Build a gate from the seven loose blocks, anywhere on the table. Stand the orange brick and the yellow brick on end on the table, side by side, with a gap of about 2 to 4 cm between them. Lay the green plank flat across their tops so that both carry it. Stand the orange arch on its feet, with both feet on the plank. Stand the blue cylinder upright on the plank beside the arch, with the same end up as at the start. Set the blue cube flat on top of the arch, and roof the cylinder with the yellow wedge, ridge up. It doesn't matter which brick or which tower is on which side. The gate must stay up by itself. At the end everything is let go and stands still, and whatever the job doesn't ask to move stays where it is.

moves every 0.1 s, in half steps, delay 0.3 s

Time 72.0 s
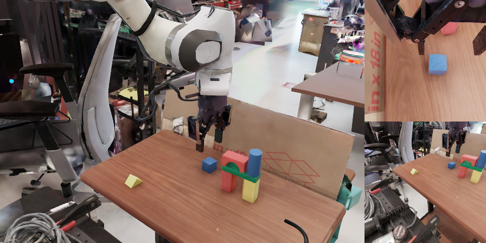C527 R516618440497600498572503569068e446490369

R511522510503504494500
R511520510503506494500
R511514510503506494500
R509508509503504494500
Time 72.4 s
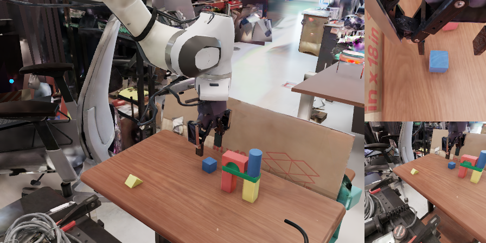C527 R516621440497600498572503569068e447491370

R509504509503504494500
R509502509505504495500
R505502505503504494500
R504502503
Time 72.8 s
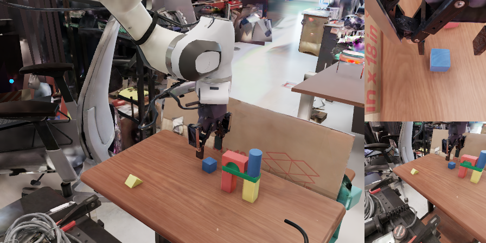C527 R517623440498600498573503569068e447493370

hold
R499502496
R497500495
R497500495
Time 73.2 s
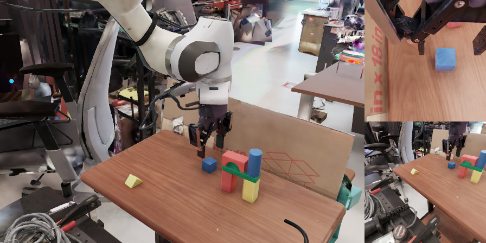C527 R518623442500600500574500567068e447493371

R497498495
R497498495
R497498495
R499498496
R499496496
R501496496
R501496496
R500494498
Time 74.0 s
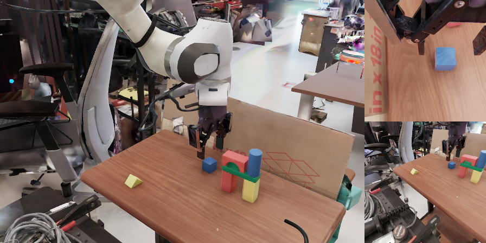C527 R517623441500600499574500567068e447493371

R505518507
R508540515
R508552515
R510560516
R508554515
R508544515
R504528513
R503518510
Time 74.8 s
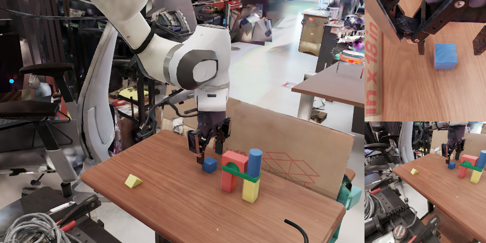C527 R517629441501600498574500568068e447495372

R503512510504502503500
R501512508503502505500
R499512508503502505500
R499512508503502505500
